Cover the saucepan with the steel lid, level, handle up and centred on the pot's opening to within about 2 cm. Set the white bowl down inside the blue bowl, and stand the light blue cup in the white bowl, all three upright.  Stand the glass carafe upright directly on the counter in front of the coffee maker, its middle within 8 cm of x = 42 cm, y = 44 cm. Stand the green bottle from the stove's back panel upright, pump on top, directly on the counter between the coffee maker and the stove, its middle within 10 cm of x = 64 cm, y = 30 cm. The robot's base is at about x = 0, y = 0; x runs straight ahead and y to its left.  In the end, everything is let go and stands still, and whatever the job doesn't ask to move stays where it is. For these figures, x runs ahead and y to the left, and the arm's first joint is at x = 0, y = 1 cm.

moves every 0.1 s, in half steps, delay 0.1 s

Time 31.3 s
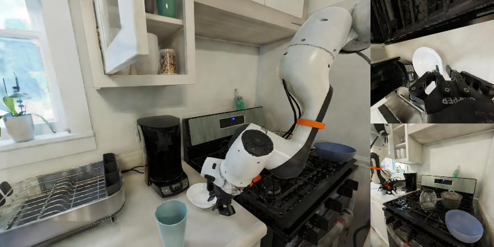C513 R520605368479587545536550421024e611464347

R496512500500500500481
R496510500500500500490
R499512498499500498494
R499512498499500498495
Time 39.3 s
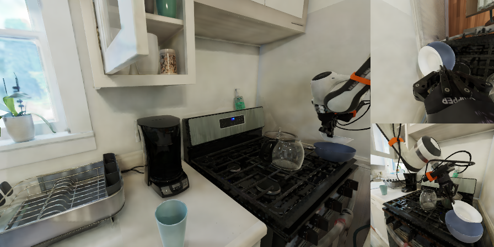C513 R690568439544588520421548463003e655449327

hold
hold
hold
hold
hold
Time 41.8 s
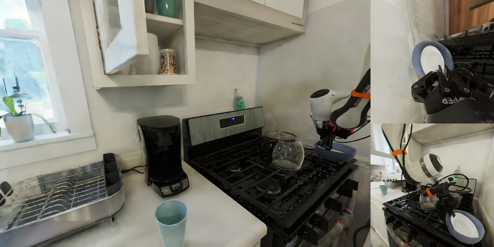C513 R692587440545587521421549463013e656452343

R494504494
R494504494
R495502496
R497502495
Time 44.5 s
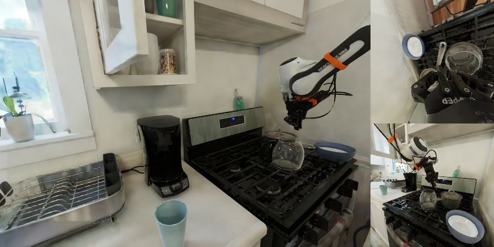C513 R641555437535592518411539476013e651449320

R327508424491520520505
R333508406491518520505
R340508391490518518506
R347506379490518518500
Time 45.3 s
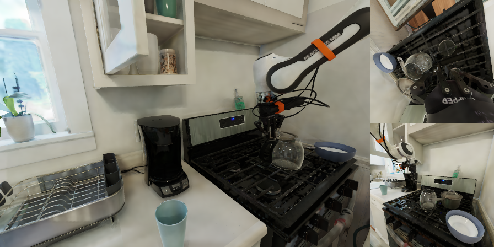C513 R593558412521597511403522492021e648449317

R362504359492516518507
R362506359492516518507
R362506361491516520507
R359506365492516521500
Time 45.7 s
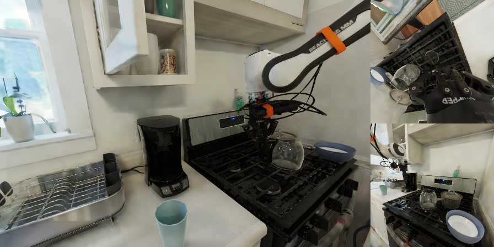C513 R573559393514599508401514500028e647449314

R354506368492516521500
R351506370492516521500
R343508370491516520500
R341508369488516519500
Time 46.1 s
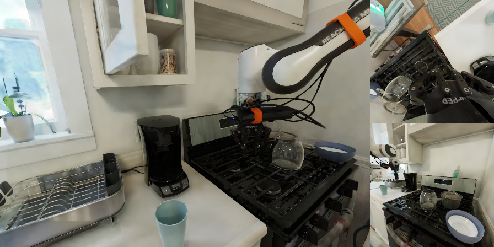C513 R554560375506599509400505508030e646450313

R338510368487516517500
R336510369485516518500
R337510371486514515500
R339508375488514514500
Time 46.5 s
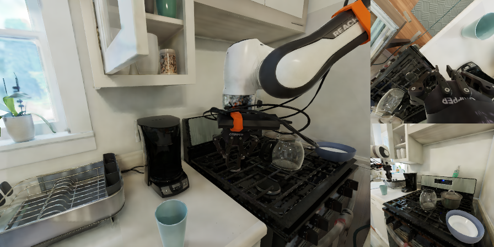C513 R532560358497600508401496516030e639450317

R347508384488512512500
R356510390488512512500
R371518405489510509500
R385528417488508507500
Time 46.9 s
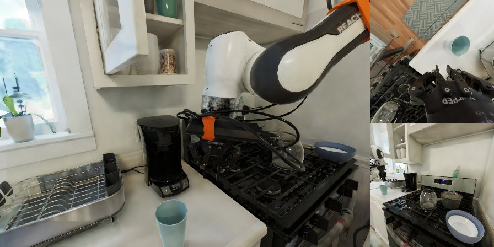C513 R513560342490599508403489522030e630452325

R411546437489506504500
R429562451489504502500
R450562467491502501500
R465558477493500500500
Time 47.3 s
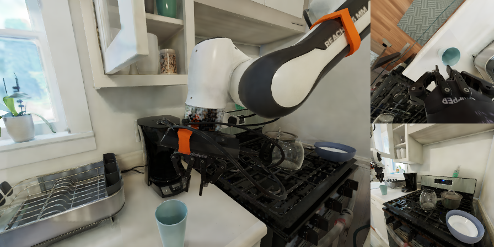C513 R502566335487599506404486525030e621455332

R476540484
R483522487
R485510486
R487504487
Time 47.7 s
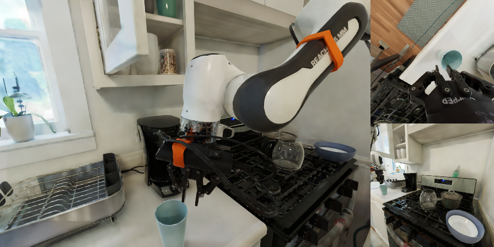C513 R499571334487599504404486526030e617458336

R489504486
R492506486
R493506488
R495506491
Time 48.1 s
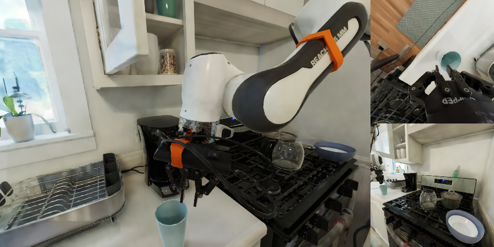C513 R498571333487599504404486526030e616458336

R498504497
hold
hold
hold
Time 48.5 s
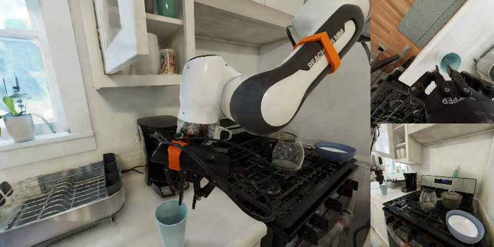C513 R498572332487599504404487526030e615458336

R503498498
R503498498
R503498498
R503498498
R503498498
R503498498
R500518496
R495540496
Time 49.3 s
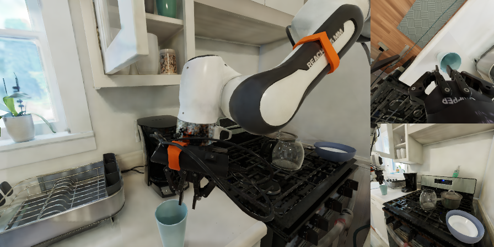C513 R498572332487599503404487526030e614459337

R493558497
R488572500
R483568503
R482560506
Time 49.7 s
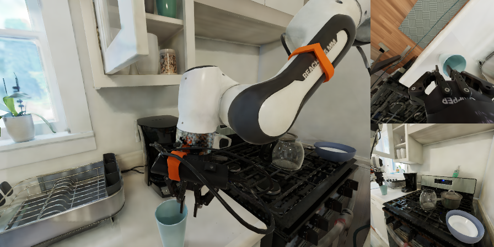C513 R498578331490599502404489526030e612460338

R484540505
R484522505503500505500
R484512505503500505500
R484506505504500507500
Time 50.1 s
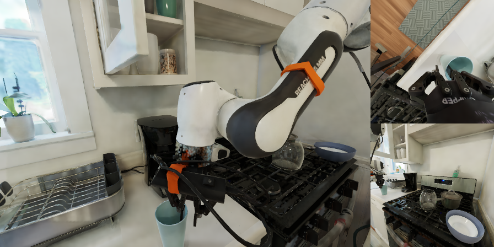C513 R498584331490600501404490526030e609463340

R487506505504500507500
R488508507503500505500
R488510507505500504470
R491510505503498505470
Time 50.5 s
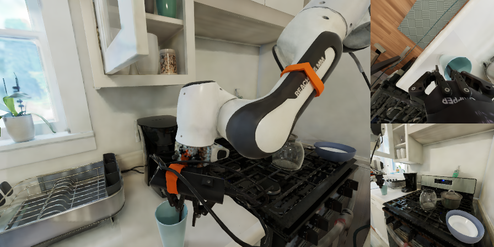C513 R497584331489599502404489527029e608463340

R492508502502498503473
R494506501501500502483
R497504502501500502492
R500504500
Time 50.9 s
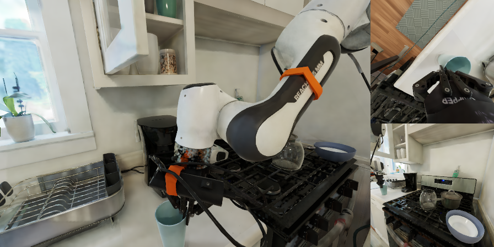C513 R496585332488599503404488526004e608463340

hold
hold
R500480500
R500458500
R500422500
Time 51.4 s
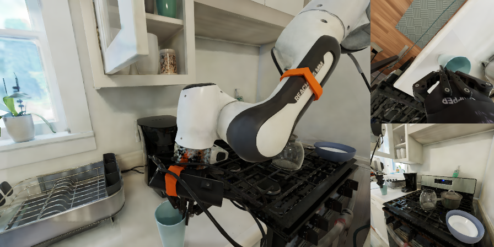C513 R496585332488599503404487526004e608463340

R503388498
R511380496
R519382496
R523416496
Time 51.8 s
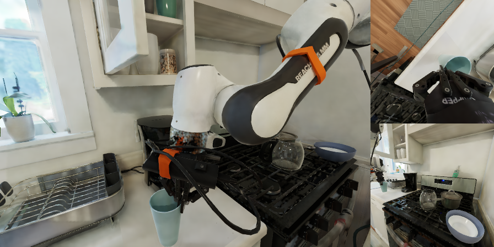C513 R493574332486599504405485527004e611461338

R524450497497496495496
R523474496497496495496
R520486495497496495496
R520488495495496496496
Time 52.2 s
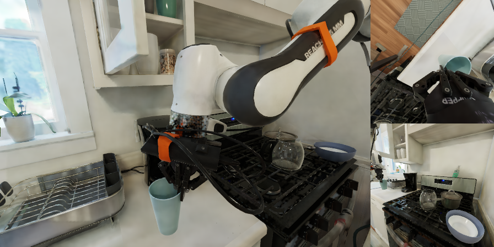C513 R493567333486599506405485527004e614459335

R520488495495496496496
R519486496495498496496
R515488498
R511490498
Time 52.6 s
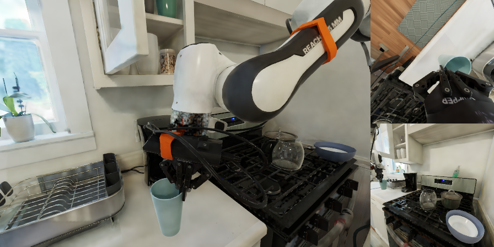C513 R495566332487599503404487526004e615458336

R506496499
R503500498
hold
hold
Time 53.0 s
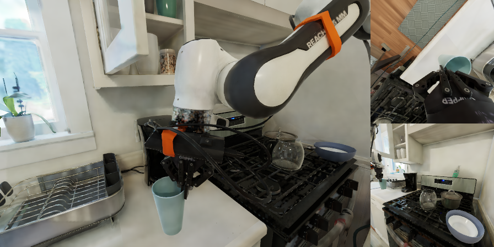C513 R496565332488599503404488526004e616458335

hold
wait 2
R517496513501504502496
R537490527501506502496
R571480549501512502496
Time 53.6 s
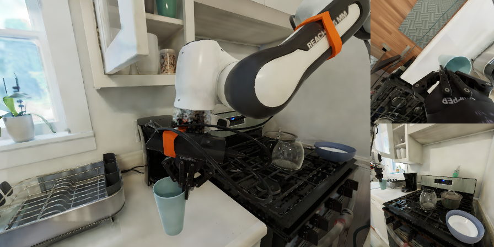C513 R497566332489599503404488527004e617457334

R597470566504516502496
R620462580505518504496
R634458588507520503496
R641454593508522505496
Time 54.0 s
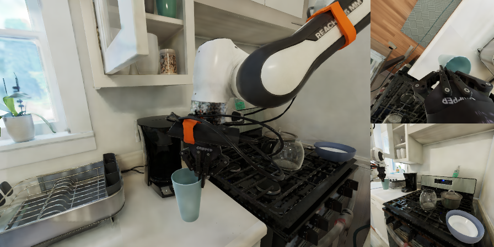C513 R512562343490600501407490536004e629452327

R645454595508522505496
R647452594508522505496
R647452591507522503496
R645452588505522501496
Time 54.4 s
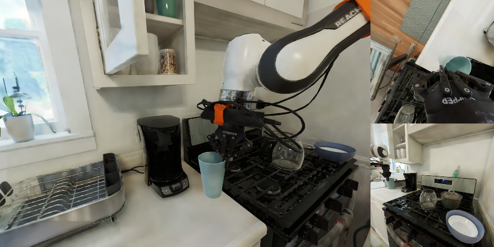C513 R530557356489599504412489546004e642450316

R643452585503522501496
R641452584503520501496
R639452585503520501496
R634454585501520502496
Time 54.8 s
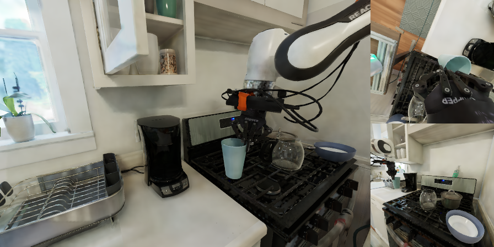C513 R551551370490599507418488557004e655451305

R633454586501520502496
R631454587501520502496
R632454589503520501496
R634454592503520498496
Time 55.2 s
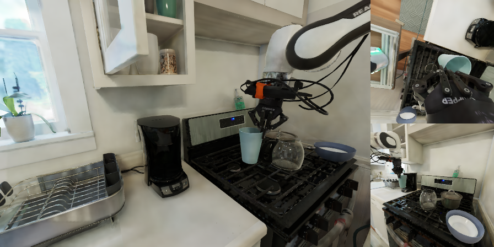C513 R571545384490599507426487566004e662454297

R636454596503520498496
R635456599502520496496
R635456599502520496496
R635454601501520495496
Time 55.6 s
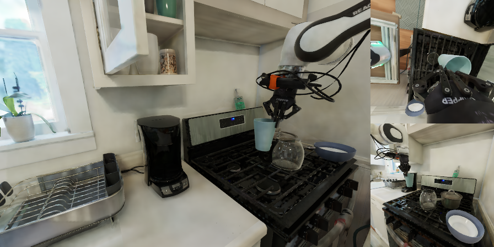C513 R591539397489599509435486575004e663456292

R634450604501520495496
R633448607500520493496
R634450609500520493496
R635454610498520492496
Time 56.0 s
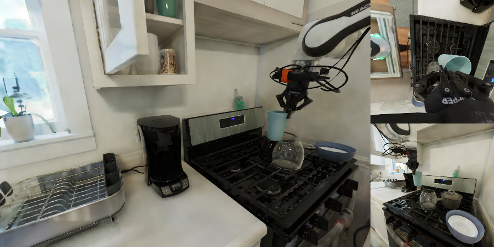C513 R611533410489599512445484582004e662456292

R636460612498520492496
R643468608495520491496
R650476604495522491496
R659488591495522491496
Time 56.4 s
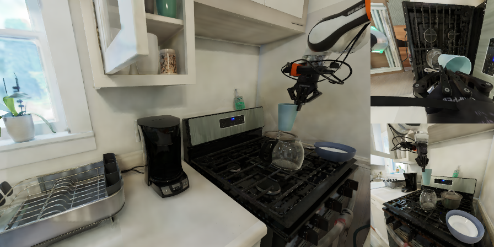C513 R630527423490599514455483588004e660454296

R665498581495522491496
R672512565495520491496
R673522553495520491496
R675534540497518490496
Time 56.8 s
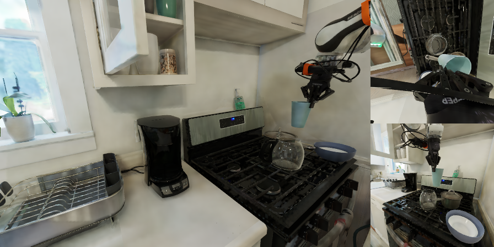C513 R653527431491599514466484593004e658452303

R674542531498518489496
R673548525498516489496
R675552520498516489496
R664564517498514489496
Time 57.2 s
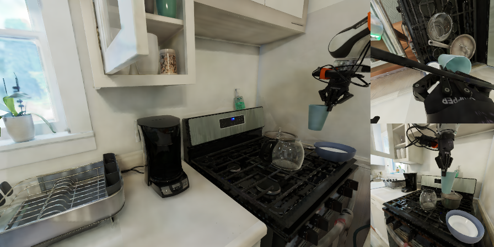C513 R677533433492599514475485596004e659451307

R656574516498514489496
R626588516497510490496
R598598516496508489496
R564598518497504490496
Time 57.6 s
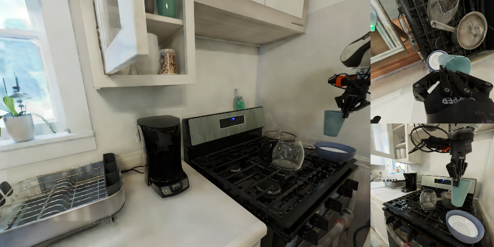C513 R698545432494599514483485597004e660450314

R541594518498502492496
R526576517499500494496
R520560514
R518538515
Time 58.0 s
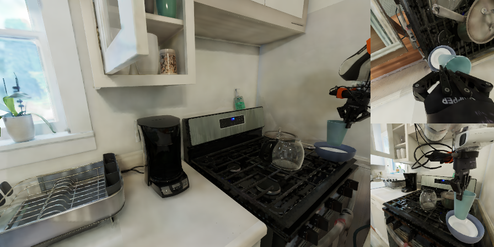C513 R701556433496599513484487598004e660449321

R517520513
R515510514
R515506514
R514506512
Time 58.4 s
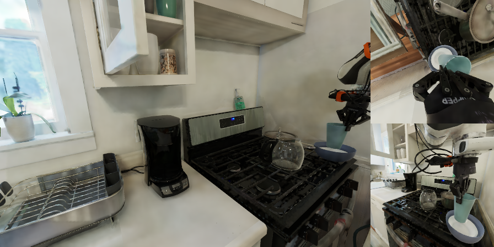C513 R702559433496599513484487598004e660449323

R514506512
R513506511
R510506508
R505504509
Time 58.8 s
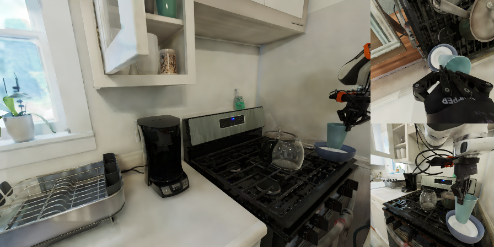C513 R703559433497599514484486598004e660449323

R502500508
R501496506
R502496503
R502496499
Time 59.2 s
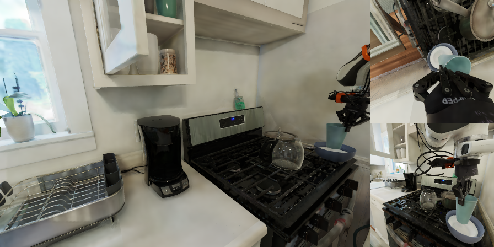C513 R703560435498599514483486598004e660449325

hold
R500498496
R500500496
hold
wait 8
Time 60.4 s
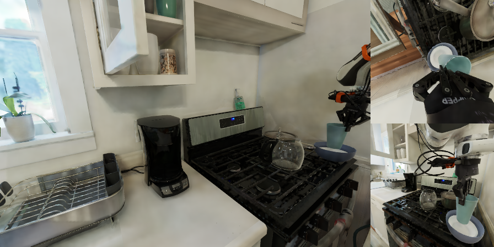C513 R704560434498599513483487598004e660450325

hold
R501516502
R502534503
R502550503
R502564508
R502566511
R498564513
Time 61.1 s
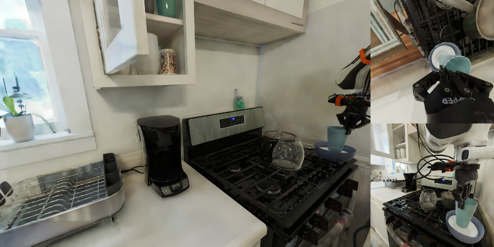C513 R704565433499599511484489598004e661450328

R498554513
R498546513
R499532510505498501496
R499522510505498501496
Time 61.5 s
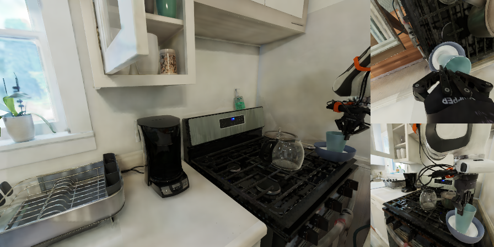C513 R704572434499599510484490598004e660450333

R498516508507498503496
R496512509507498503496
R498510508507500503496
R498512508507500503496
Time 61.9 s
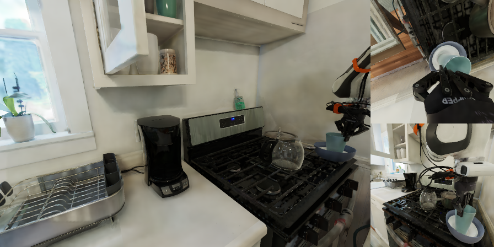C513 R705573434499599510483490598004e660450334

R498512508507500503524
R497512507505498501524
R498510504503500501522
R498506501502500499513
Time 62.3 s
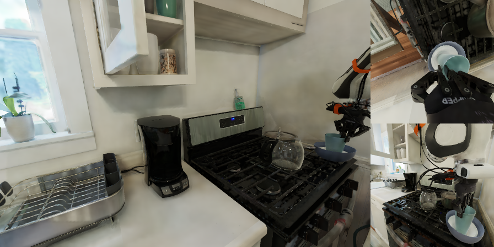C513 R704574435498599512483487598020e660450334

R498504501
hold
hold
hold
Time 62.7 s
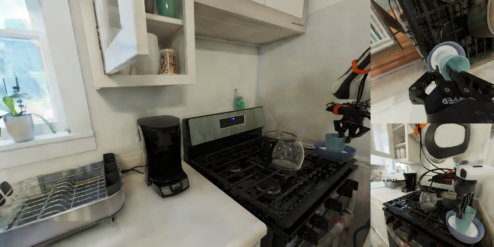C513 R704574435498599513483487598028e660450335

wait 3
R501476497
R500450493
R497422490
R493398484
R468400482496502500500
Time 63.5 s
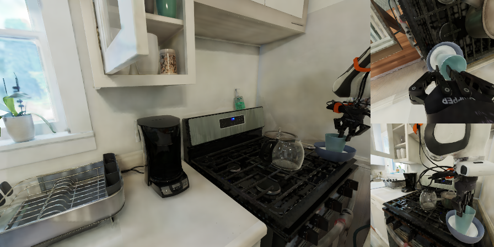C513 R704570436498599514483486597028e660450332

R446412483495506499500
R406438486492508498500
R376458490489510497500
R348474491488512495506
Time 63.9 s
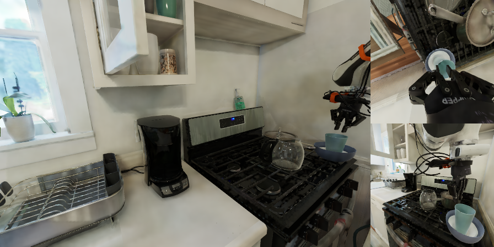C513 R695559436496599514485486598028e660449323

R335480489488514495506
R332482488487516494515
R334480487487518494510
R338478487487520494518
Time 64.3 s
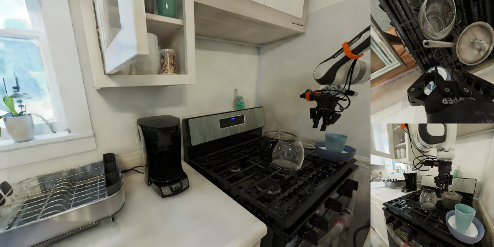C513 R664557438497600509491491599045e656449320

R338476487487520494510
R341476487488518495515
R343474491488518495506
R353474492489516497506
